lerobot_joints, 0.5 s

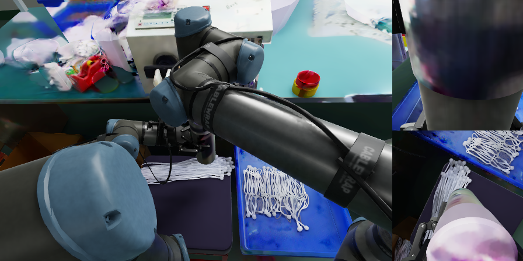R joints -39 -95 -92 -82 91 113, 436 62 183, 0 0 -100, -89 -46 0, 80. L joints -67 -90 -134 -74 25 121, 441 49 81, 16 -93 -34, -98 -17 0, 78. Camera 1 0 700, 60 11 -79, 7 -99 -9
{"right_j1.pos": -38.7, "right_j2.pos": -95.4, "right_j3.pos": -91.6, "right_j4.pos": -81.8, "right_j5.pos": 90.6, "right_j6.pos": 113.5, "right_grip.pos": 91, "left_j1.pos": -66.8, "left_j2.pos": -90.3, "left_j3.pos": -133.7, "left_j4.pos": -74.3, "left_j5.pos": 24.5, "left_j6.pos": 120.7, "left_grip.pos": 89}

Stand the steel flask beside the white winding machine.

{"right_j1.pos": -38.8, "right_j2.pos": -95.0, "right_j3.pos": -88.3, "right_j4.pos": -85.4, "right_j5.pos": 90.3, "right_j6.pos": 113.0, "right_grip.pos": 100, "left_j1.pos": -66.8, "left_j2.pos": -90.3, "left_j3.pos": -133.7, "left_j4.pos": -74.3, "left_j5.pos": 24.6, "left_j6.pos": 120.7, "left_grip.pos": 42}
